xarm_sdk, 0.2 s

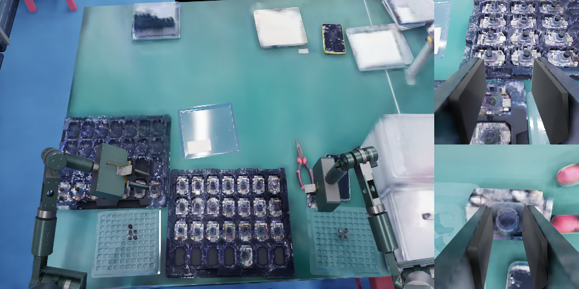R 450 -377 29, 0 10 -100, 100 -5 -1, 20. L 488 178 157, -2 -75 -66, -100 3 0, 31. Camera 31 -48 1245, 46 -1 -89, -5 -100 -2
right.set_servo_cartesian([450.2, -377.0, 28.6, -179.5, -5.5, 87.1])
right.set_gripper_position(217)
left.set_servo_cartesian([487.9, 178.3, 156.9, 179.8, -48.4, -91.5])
left.set_gripper_position(332)

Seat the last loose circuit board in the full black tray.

right.set_servo_cartesian([450.1, -377.0, 28.1, -179.4, -5.5, 87.1])
right.set_gripper_position(88)
left.set_gripper_position(333)
